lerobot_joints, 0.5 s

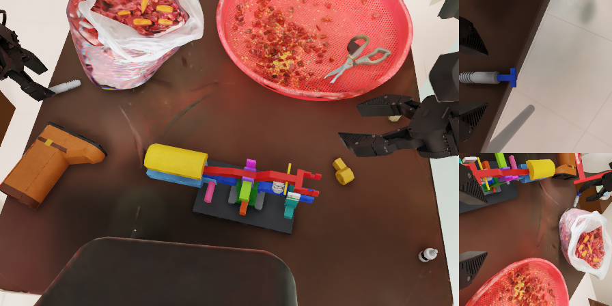R joints -89 -93 87 -126 -70 34 32, 441 -232 238, 37 64 -67, 86 -50 0, 66. L joints -89 49 -106 -54 -147 -24 51, 614 460 51, 26 -16 -95, 87 47 16, 66. Camera 73 -45 819, 45 4 -89, 9 -100 0
{"right_j1.pos": -88.7, "right_j2.pos": -93.2, "right_j3.pos": 87.2, "right_j4.pos": -126.0, "right_j5.pos": -70.4, "right_j6.pos": 33.8, "right_j7.pos": 32.1, "right_grip.pos": 61, "left_j1.pos": -89.0, "left_j2.pos": 49.4, "left_j3.pos": -106.5, "left_j4.pos": -53.7, "left_j5.pos": -147.1, "left_j6.pos": -23.9, "left_j7.pos": 51.2, "left_grip.pos": 61}

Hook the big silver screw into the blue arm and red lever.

{"right_j1.pos": -88.7, "right_j2.pos": -93.2, "right_j3.pos": 87.2, "right_j4.pos": -126.0, "right_j5.pos": -70.4, "right_j6.pos": 33.8, "right_j7.pos": 32.1, "right_grip.pos": 62, "left_j1.pos": -87.5, "left_j2.pos": 48.3, "left_j3.pos": -106.4, "left_j4.pos": -51.8, "left_j5.pos": -146.7, "left_j6.pos": -22.9, "left_j7.pos": 50.5, "left_grip.pos": 46}
